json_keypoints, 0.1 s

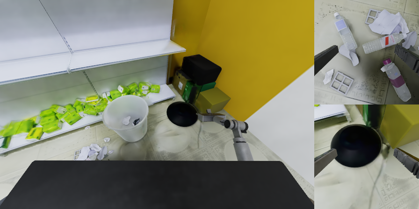R 652 -391 328, 73 1 -68, 2 -100 1, 92. L 228 636 231, 37 30 -88, 62 -78 -1, 92. Base. Camera 144 1 1023, 66 0 -75, 0 -100 0
{"right": {"points": [564.9, -392.4, 410.3, 651.4, -335.3, 327.8, 653.4, -447.3, 328.6]}, "left": {"points": [183.6, 600.4, 337.0, 262.3, 592.2, 230.8, 192.8, 680.1, 231.6]}, "base": [0.0, 0.0, 0.000]}

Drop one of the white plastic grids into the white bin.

{"right": {"points": [564.9, -392.2, 410.3, 651.4, -335.1, 327.9, 653.5, -447.1, 328.6]}, "left": {"points": [185.3, 600.3, 334.9, 264.5, 590.8, 229.2, 196.2, 679.6, 229.4]}, "base": [0.1, 0.0, 0.000]}
